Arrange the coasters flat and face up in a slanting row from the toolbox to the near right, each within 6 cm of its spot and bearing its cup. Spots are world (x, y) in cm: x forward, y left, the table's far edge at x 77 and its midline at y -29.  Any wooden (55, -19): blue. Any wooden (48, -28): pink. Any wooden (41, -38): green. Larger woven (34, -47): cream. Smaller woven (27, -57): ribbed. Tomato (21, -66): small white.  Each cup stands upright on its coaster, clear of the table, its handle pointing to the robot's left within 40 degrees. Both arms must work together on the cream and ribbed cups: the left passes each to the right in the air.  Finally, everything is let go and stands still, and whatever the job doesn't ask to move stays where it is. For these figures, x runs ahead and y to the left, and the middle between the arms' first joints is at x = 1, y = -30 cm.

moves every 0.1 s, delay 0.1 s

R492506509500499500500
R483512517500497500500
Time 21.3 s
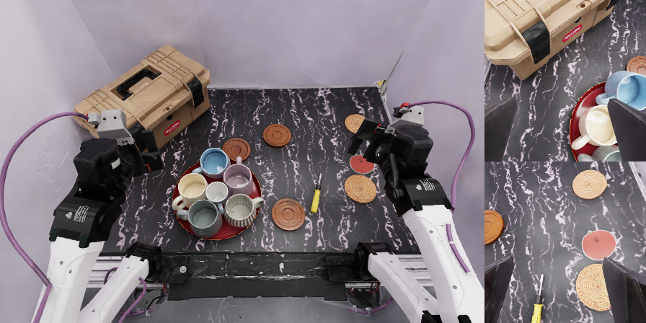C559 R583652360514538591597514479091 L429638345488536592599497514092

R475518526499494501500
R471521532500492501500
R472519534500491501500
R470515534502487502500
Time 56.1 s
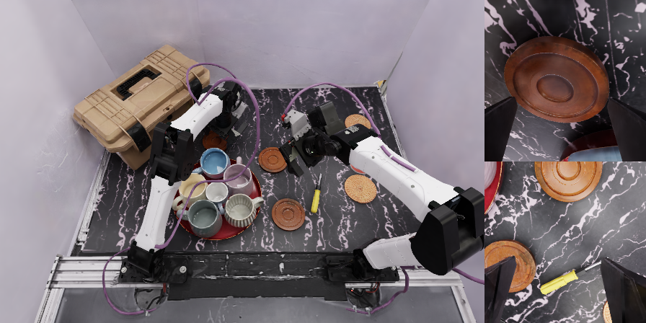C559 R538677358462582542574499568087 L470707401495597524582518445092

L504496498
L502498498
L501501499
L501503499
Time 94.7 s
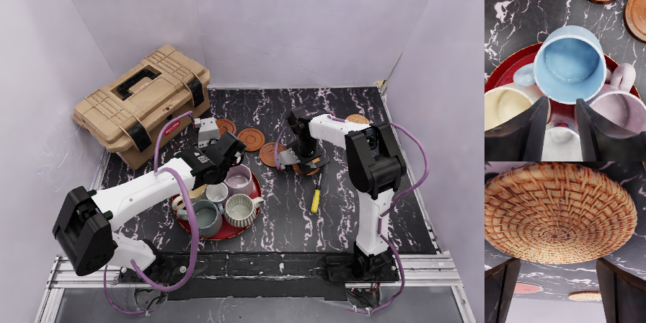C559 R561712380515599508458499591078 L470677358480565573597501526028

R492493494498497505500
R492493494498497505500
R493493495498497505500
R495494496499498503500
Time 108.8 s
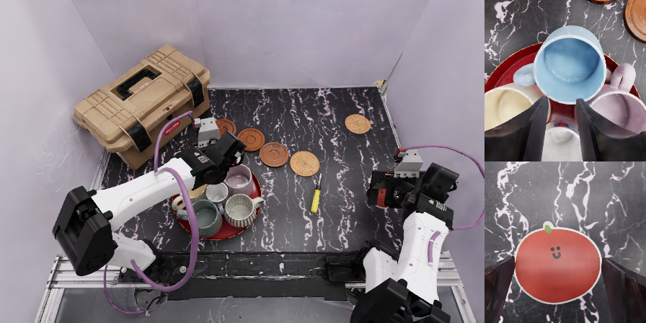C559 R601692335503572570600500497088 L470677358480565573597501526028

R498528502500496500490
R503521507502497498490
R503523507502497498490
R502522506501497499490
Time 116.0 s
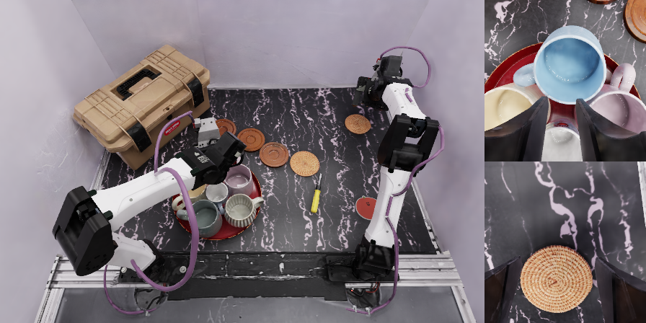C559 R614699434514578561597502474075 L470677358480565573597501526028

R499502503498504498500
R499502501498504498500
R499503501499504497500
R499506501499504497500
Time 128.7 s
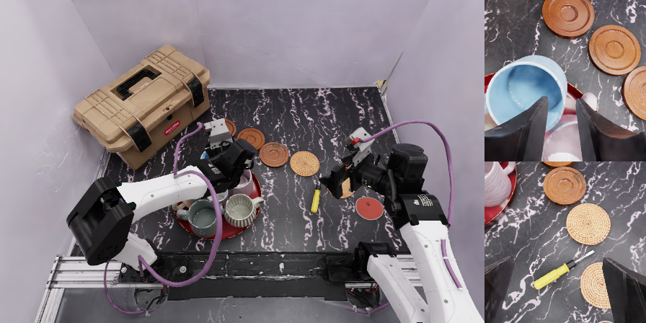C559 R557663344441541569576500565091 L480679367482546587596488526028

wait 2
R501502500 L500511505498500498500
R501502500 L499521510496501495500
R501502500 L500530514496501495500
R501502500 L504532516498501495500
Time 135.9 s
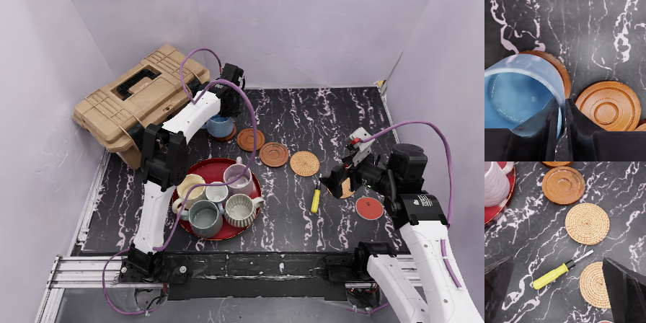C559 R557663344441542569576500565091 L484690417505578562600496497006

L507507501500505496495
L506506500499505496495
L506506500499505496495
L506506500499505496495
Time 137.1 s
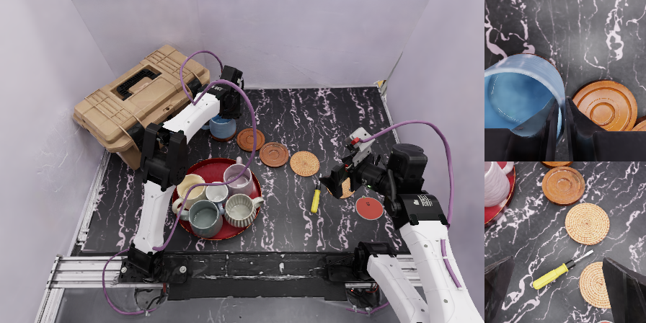C559 R557663344441542569576500565091 L486692417511579561599492492006

L499498501
L499498500
L499498501
L499498500
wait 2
L499500500501500501531
L499501501501500501531
L500501500500500500527
L500503497
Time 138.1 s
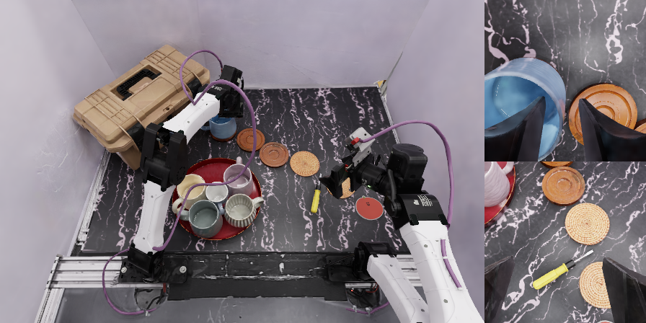C559 R557663344441542569576500565091 L486691419511577563599492492035

L498493495
L497482495
R494501501500501500460 L497468494
R488502503500501500460 L495462491496500501500
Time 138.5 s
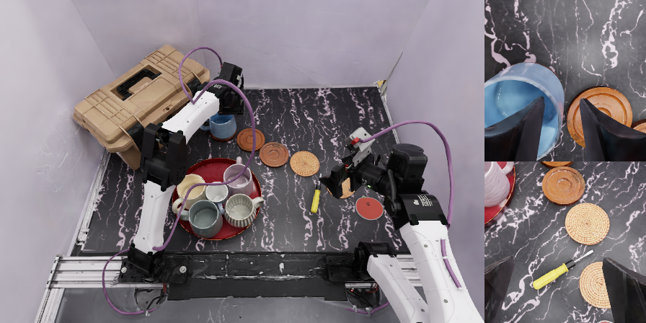C559 R557663344441542570576500565081 L487685421512575565599491492035

R478503506499503500460 L493473486494500503500
R470502509499505500474 L491488482491500504500
R464500514500510500478 L486505476490500505500
R463501518499515499489 L482511474490500505500
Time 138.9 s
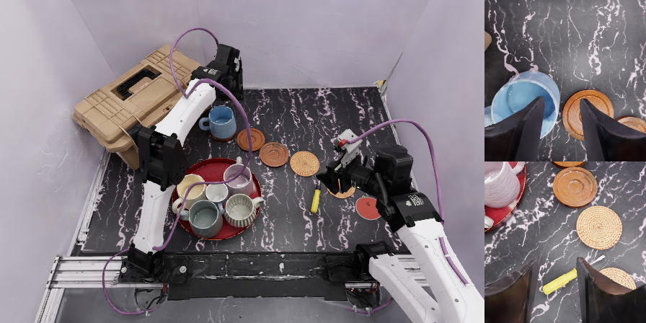C559 R547665343439544566574500567028 L486671421513572568599490492035

R472500519500517500500 L482513475491500504500
R474497522500522500500 L478504474495500503500
R473490525501525501500 L477496473499500502500
R467484525503525502500 L476494472501500502500
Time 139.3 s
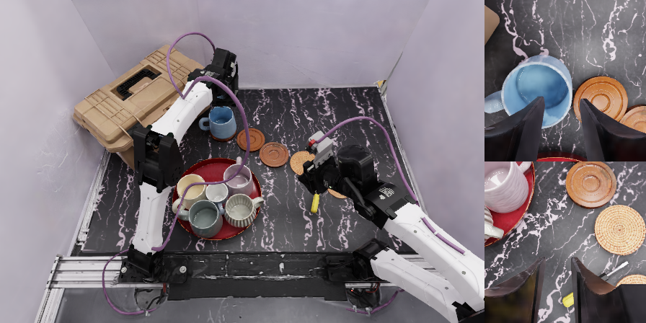C559 R536672344449554567580501560028 L480676415509577563600494493035

R462480525503526503500 L473493472504500501500
R463480525503528504500 L470495472505500501500
R466480524503528505500 L468501471504500501500
R467482521502527505500 L467501471504500501500
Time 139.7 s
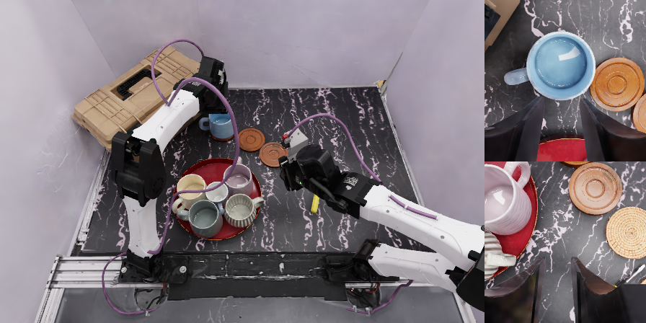C559 R522672348462557573589500546028 L471674406508575566600495493035

R471485519501527504500 L468503471505501501500
R471488516499526503500 L468506469504501502500
R482490511500521502500 L478506477503502501500
R484493509499520502500 L479506477503502501500
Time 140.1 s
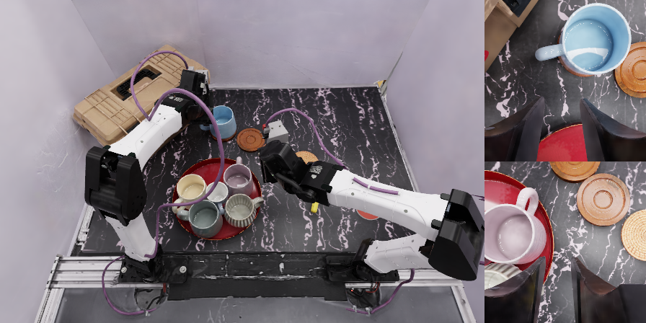C559 R510671353476559577596503528028 L460673397505571570600498495035

R485495507499520501500 L478508475503502500500
R476494509498522501500 L471514466501502501500
R481495506499517500500 L479510473
R485498505499518500500 L480508475501503499500
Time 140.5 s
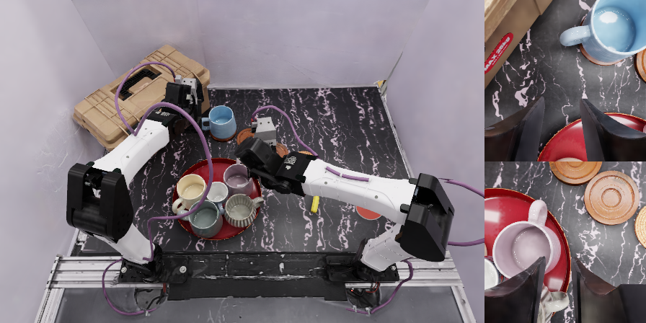C559 R502671355486562577599506513028 L450674390502568573600500497035

R488498504498519499500 L481510474501504499500
R480495507498521500500 L474518465499504500500
R484497504499517499500 L480515472498504500500
R489501501499517498500 L482512473499504499500
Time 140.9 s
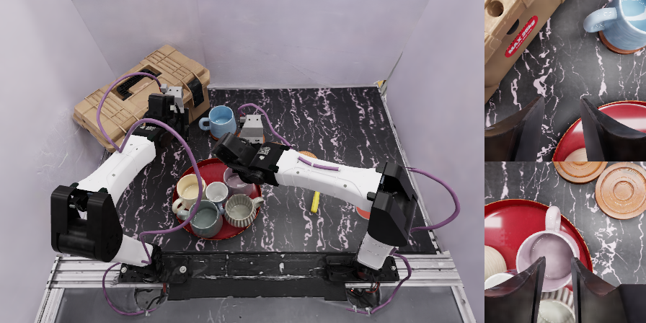C559 R494672357496565576600508498028 L441674383501565576600502498035

R492501500499517497500 L483513473499505499500
R485498504499519499500 L477519465497505499500
R490499502500515498500 L483517471497504499500
R494504500499515497500 L487514475497505498500
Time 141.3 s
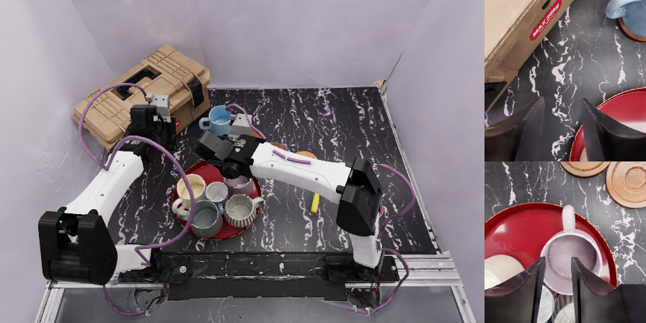C559 R487674359504569572598510484028 L432674376499562578600503499035

R498504499499514496500 L492515477496506498500
R493500501500514497500 L490519475495506498500
R495504500501512497500 L495518479494505498500
R500507498501510495500 L504518484494506497500
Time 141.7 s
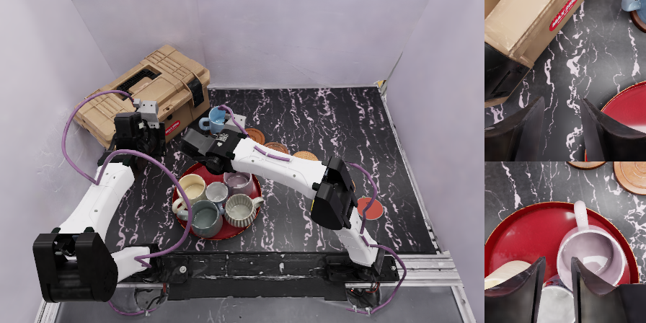C559 R482676360511572569596511473028 L426673372499560580600504498035

R504506496501508495500 L510519489493506497500
R504503498502505495500 L510521489492505497500
R505502498503503496500 L509521489492504497500
R505502498503502496500 L509521489492504497500
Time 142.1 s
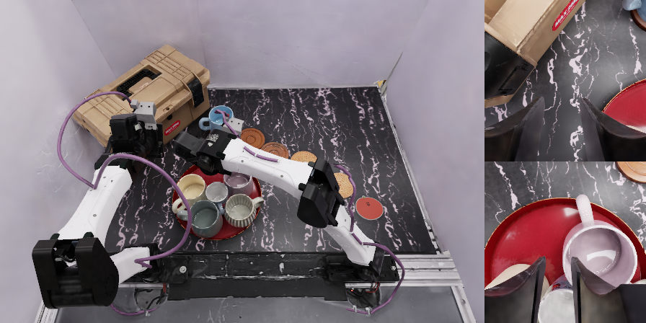C559 R481680360516573566594510467028 L426672372501560580600504496035

R504504499504501496500 L508520489492503497500
R505507498503501495500 L506516491494502498500
R505507498503501495500 L504510495496501498500
R503502499504501496500 L502506498
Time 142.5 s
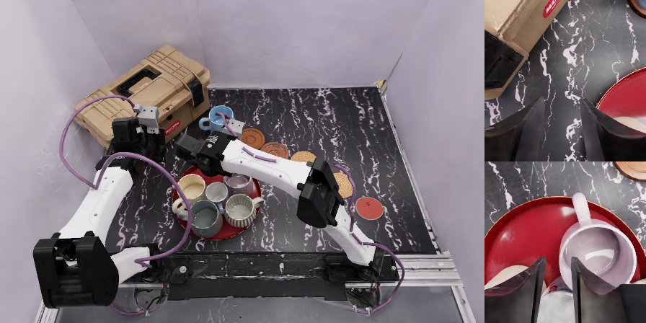C559 R482682359517573566594509466028 L428677369504564576600501493035

R502500500504500497500 L500502500
R503500499504500496500
R503500499504500496500
R503498499504500496500
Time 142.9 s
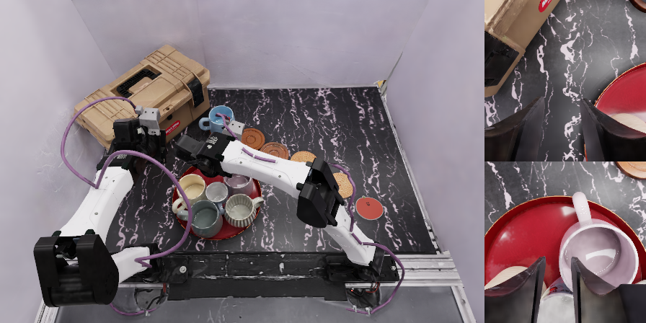C559 R482682359517573566594509466028 L428678369505565576600501493036

R503498500504500496500
R504498500503501497500
R505499501502501497500
R504501502
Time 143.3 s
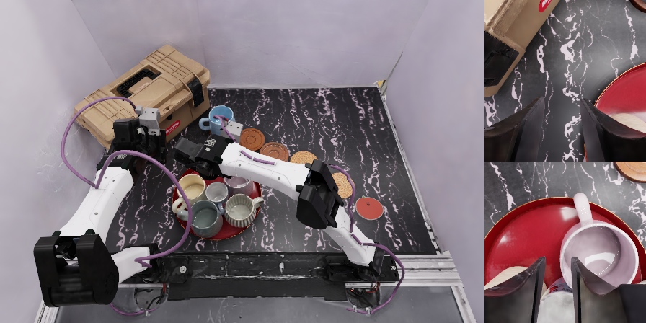C559 R482681359518570569594509466028 L428678369505565576600501493036

R503501501
R501502500
hold
hold
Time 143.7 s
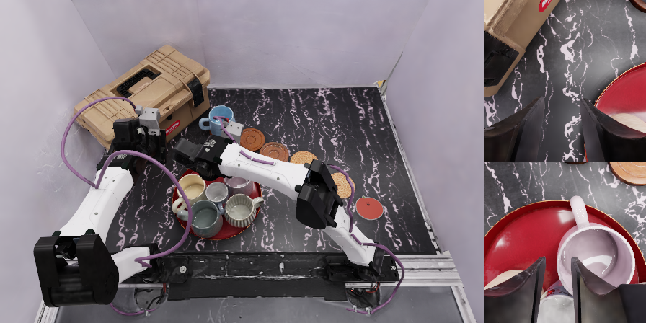C559 R483682359520570569594507466028 L428678369505565576600501493036

R499498500
R499497500
R499498501
R499505502500502502500
R498512503500503502500
R498520503500503501500
R498528503500503500500
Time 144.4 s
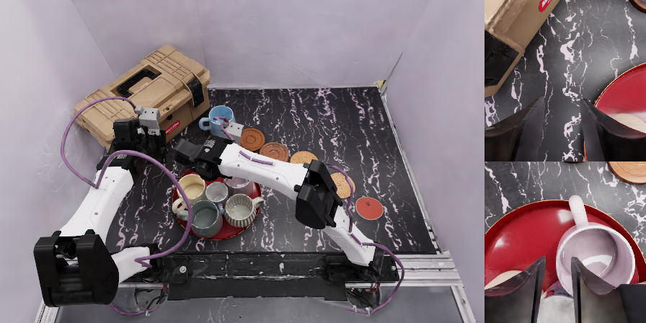C559 R482683359520570568593507465028 L428678369505565576600500493036

R499532503
R499532503
R498522503
R497513502
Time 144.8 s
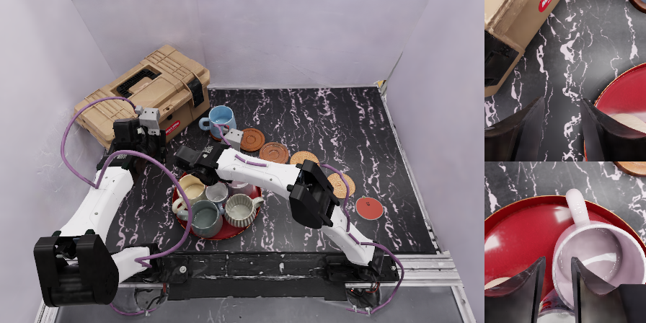C559 R482692359523570567593505463028 L428678369505565576600500493036

R497506502
R499505501
R500505501
R500505501
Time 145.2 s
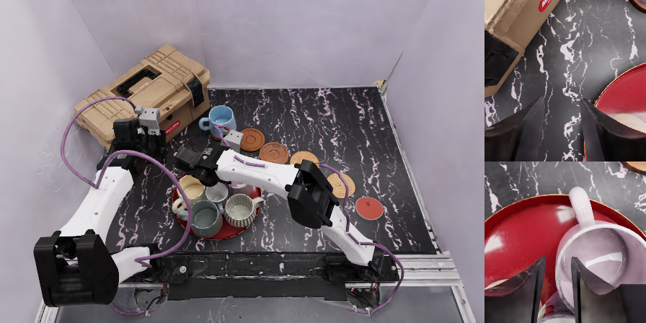C559 R482692360522570568593507463028 L428678369505565576600500493036

R501505501500500500472
R501504500500500500472
R501503500499500500482
R501502500499500500495
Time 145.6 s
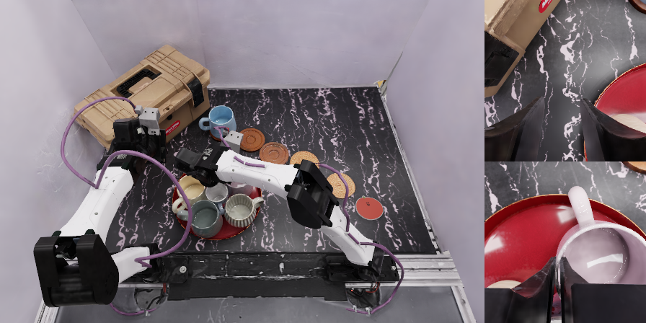C559 R482693360522570568593507463006 L428678369505565576600500493036

R501502500499500500495
R500502500499500500495
R500494500
R501485500
R501473500
R500460500
R501455501
R503453501
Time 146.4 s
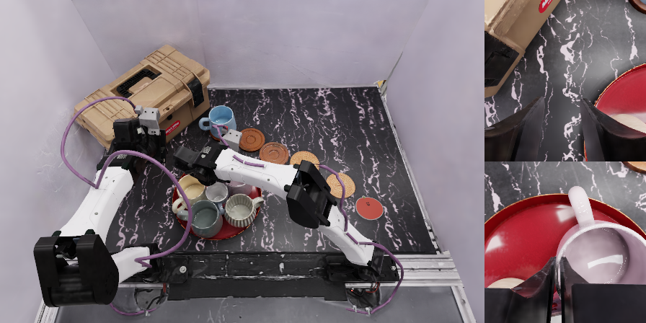C559 R480688360521571567592508463006 L428678369505565576600500493036

R506465500
R506476499
R505484499
R504486499
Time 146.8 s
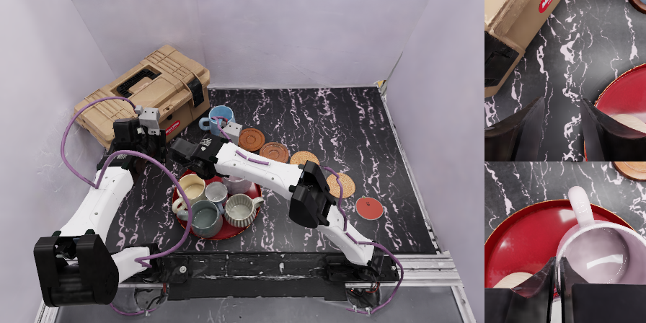C559 R481684360522571567592507462006 L428678369505565576600500493036

R502485500
R501484501
R501484501
R501488501
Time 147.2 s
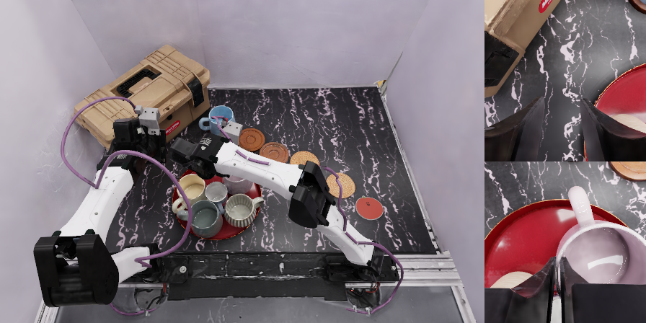C559 R481681360522571567592508462006 L428678369505565576600500493036

R502493500
R502496500
R501496501
R500496501
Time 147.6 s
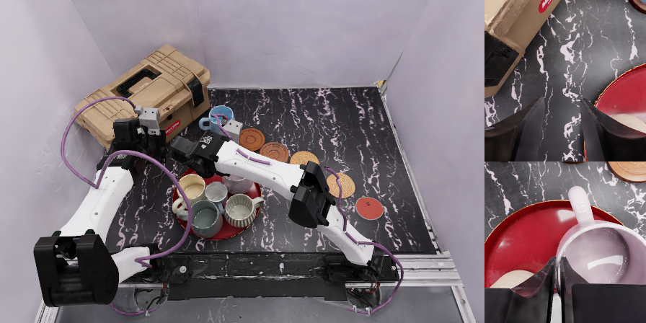C559 R482681360522571567593506463006 L428678369505565576600500493036

R500496501
R500496501
R499496501
R499496501
R499496501
R499496500
R499496500
R499496500
R500491501501498501495
R501486502501496501495
R503483506501490501495
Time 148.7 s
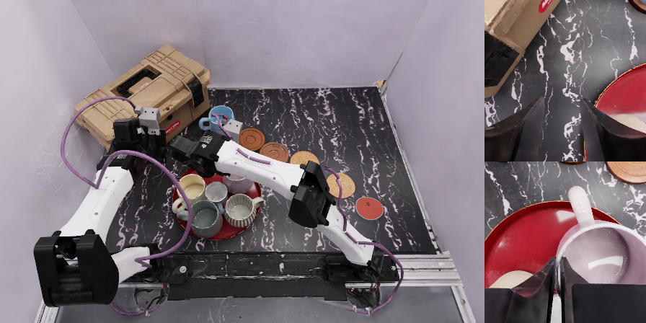C559 R482680360522571567593506464006 L428678369505565576600500493036

R505482510501485501495
R506486513500479501495
R502488518500474502495
R497492520501471502495
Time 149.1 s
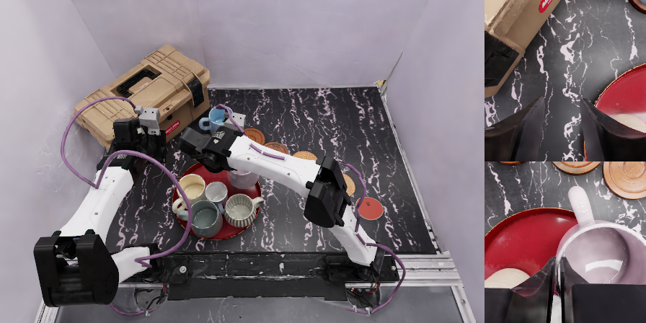C559 R487675362513571569597505478006 L428678369505565576600500493036

R492495520501468503495
R489497520502467503495
R487498519502466504495
R486497519502466505495
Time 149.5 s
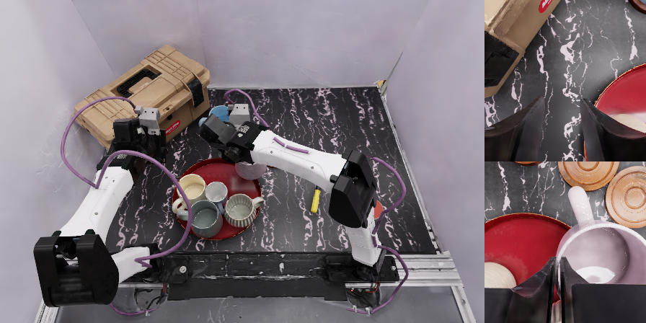C559 R491675368496573569600502503006 L428678369505565576600500493036

R486495519502465506495
R485494519503465506495
R485493519503464507495
R484493518503464507495
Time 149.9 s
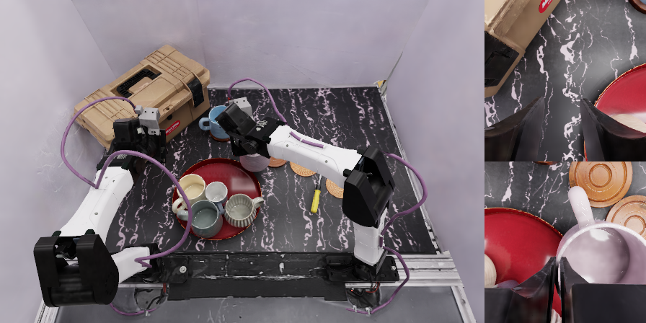C559 R493676373478575563595502530006 L428678369505565576600500493036

R484493517503464508495
R484493516504463508495
R484493515504463508495
R484494515504463508495
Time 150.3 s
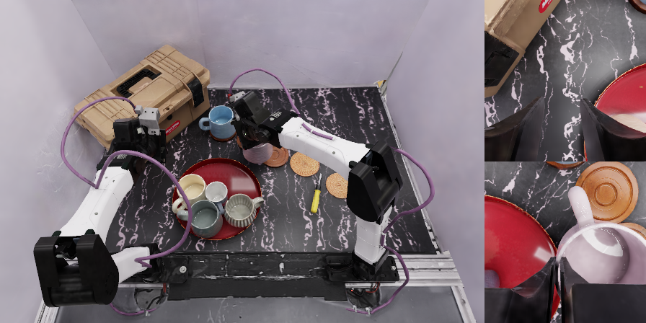C559 R496677378462576553584504555006 L428678369505565576600500493036

R483495515504462509495
R482496517504462509495
R481498518503462509495
R482505518502462508495
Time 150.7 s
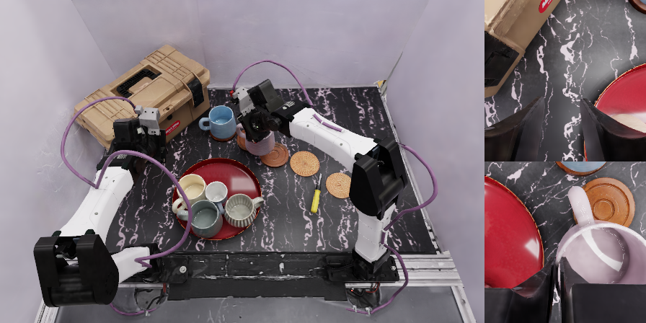C559 R499675383447574542565504576006 L428678369505565576600500493036

R483512515500462506495
R486517511499462506495
R487517510499461506495
R488518508498462507495
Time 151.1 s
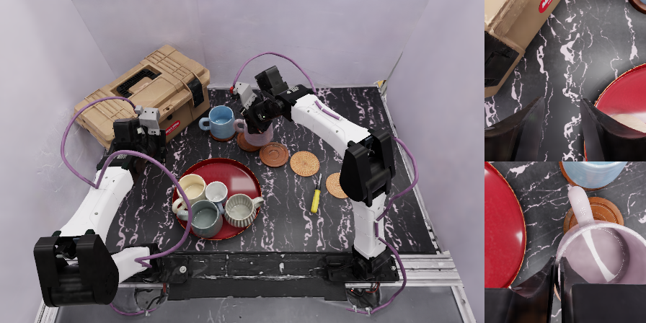C559 R500678390438575523539504592006 L428678369505565576600500493036

R488519507498463507495
R487522502497469508495
R486525496496475508495
R485521490495482508495
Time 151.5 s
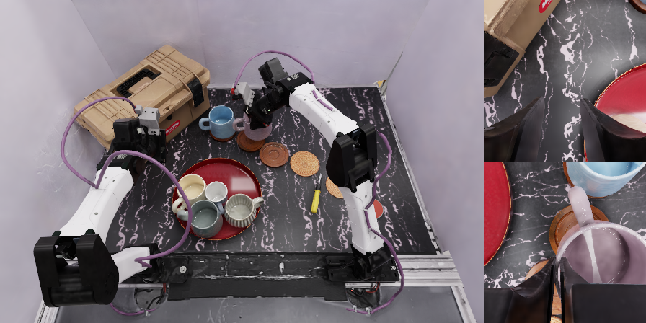C559 R502682394436576510518503598006 L428678369505565576600500493036

R482517490495487509495
R480513494497490510495
R480513497498492511495
R480516497497493511495
